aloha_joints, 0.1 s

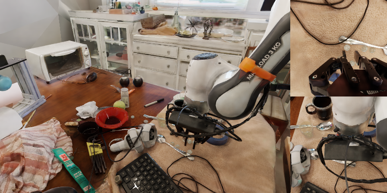R joints 12 13 -5 -144 3 156 93, 454 54 43, -3 1 -100, 100 2 -3, 29. Camera 362 541 538, 45 -73 -52, -85 -52 0
[0.203, 0.227, -0.088, -2.517, 0.049, 2.724, 1.620, 0.33]

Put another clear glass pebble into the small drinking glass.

[0.229, 0.242, -0.097, -2.548, 0.028, 2.794, 1.673, 0.33]
